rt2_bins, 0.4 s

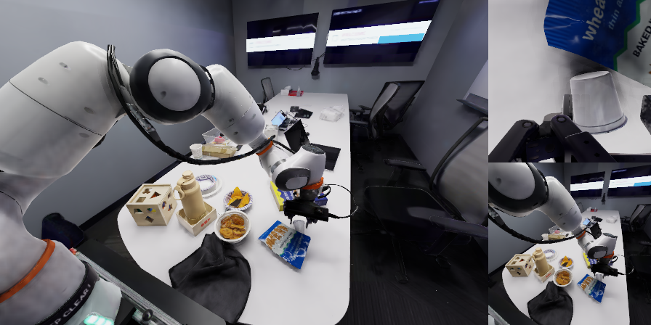R 533 -398 51, -2 1 -100, -9 100 1, 58. Camera 32 -413 641, 76 38 -52, 42 -91 -5

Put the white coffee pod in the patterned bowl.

0 128 128 120 127 128 127 86
